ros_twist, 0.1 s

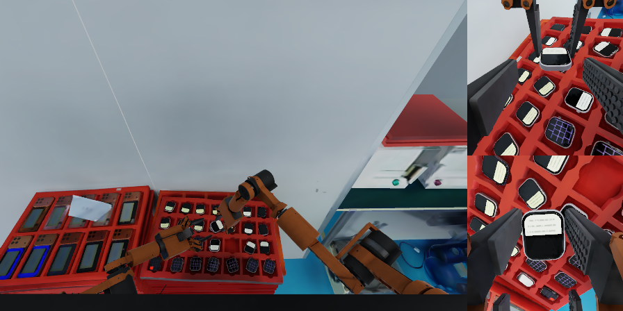R 467 53 103, 18 26 -95, -85 -45 -28, 40. L 431 109 139, 57 -60 -56, -82 -49 -30, 60. Base. Camera 55 1 926, 69 0 -72, 0 -100 0

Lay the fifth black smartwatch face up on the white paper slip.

right_twist: {linear: {x: -0.005, y: 0.001, z: -0.002}, angular: {x: 0.00, y: 0.00, z: 0.00}}
right_gripper: {position: 0.029}
left_twist: {linear: {x: -0.003, y: -0.005, z: -0.024}, angular: {x: -0.02, y: 0.04, z: 0.02}}
left_gripper: {position: 0.061}
cmd_vel: {linear: {x: 0.000, y: 0.000}, angular: {z: 0.00}}
